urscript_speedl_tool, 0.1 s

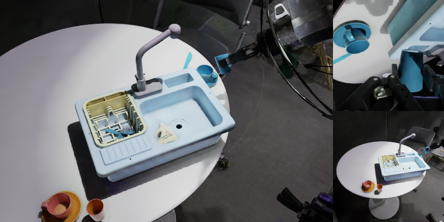R 174 603 711, -76 62 16, -50 -41 -77, 38. Camera 772, 0 76 65, 100 0 0

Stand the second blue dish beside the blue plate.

speedl(in_tool([-0.001, -0.018, -0.015, -0.03, -0.03, -0.07]), a=5)
rq_move(254)
